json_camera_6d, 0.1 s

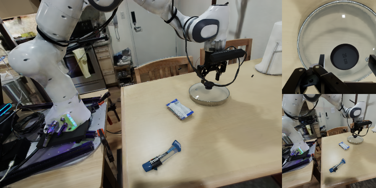R 369 -69 735, 15 83 53, -98 21 -5, 76. Camera 494, -16 -83 -54
{"arm": {"position": [0.369, -0.069, 0.735], "rotation": [0.158, 0.512, -0.844, -0.975, 0.215, -0.052], "gripper": 0.076}}

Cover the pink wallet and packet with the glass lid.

{"arm": {"position": [0.369, -0.065, 0.739], "rotation": [0.158, 0.512, -0.844, -0.975, 0.215, -0.053], "gripper": 0.076}}
